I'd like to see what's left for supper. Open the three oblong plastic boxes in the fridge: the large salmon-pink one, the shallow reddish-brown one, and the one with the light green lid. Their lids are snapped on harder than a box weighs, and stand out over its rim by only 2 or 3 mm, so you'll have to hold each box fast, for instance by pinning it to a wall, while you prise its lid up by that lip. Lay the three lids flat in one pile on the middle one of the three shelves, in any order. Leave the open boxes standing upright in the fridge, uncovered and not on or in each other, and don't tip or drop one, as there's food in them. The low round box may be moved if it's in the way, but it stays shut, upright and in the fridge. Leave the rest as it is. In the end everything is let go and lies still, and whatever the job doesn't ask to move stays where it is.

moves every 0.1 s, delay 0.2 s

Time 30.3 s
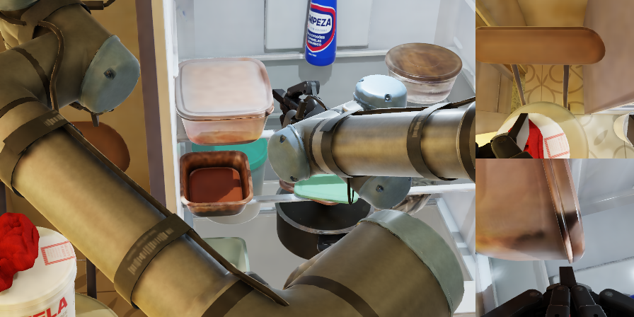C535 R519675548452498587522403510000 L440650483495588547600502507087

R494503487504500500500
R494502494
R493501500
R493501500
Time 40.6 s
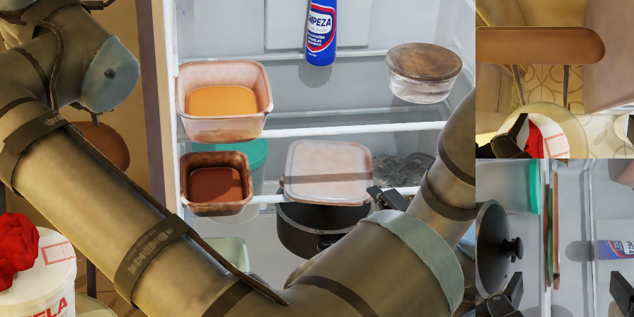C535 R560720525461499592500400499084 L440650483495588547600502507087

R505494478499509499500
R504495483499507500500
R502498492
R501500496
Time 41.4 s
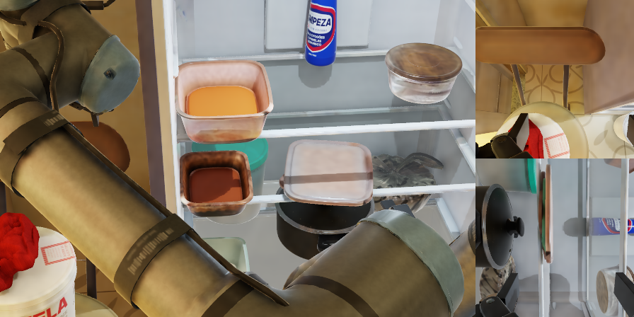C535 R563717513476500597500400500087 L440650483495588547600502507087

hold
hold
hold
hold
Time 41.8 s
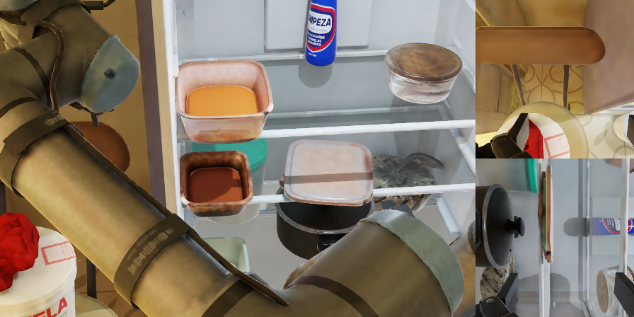C535 R563717513476500597500400500087 L440650483495588547600502507087

hold
hold
hold
hold
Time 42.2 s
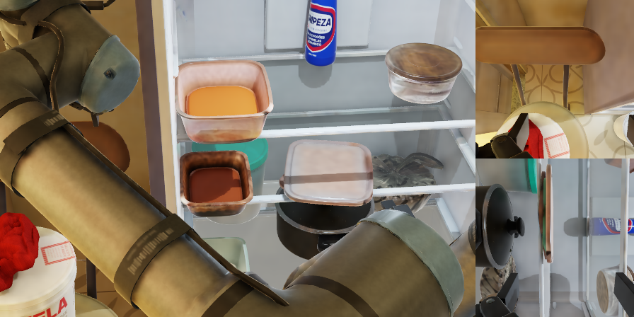C535 R563717513476500597500400500087 L440650483495588547600502507087

hold
hold
hold
hold
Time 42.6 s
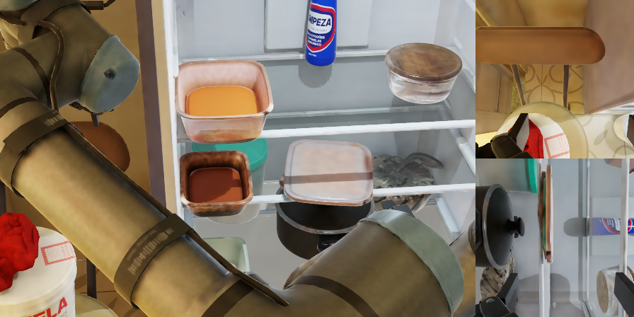C535 R563717513476500597500400500087 L440650483495588547600502507087

done
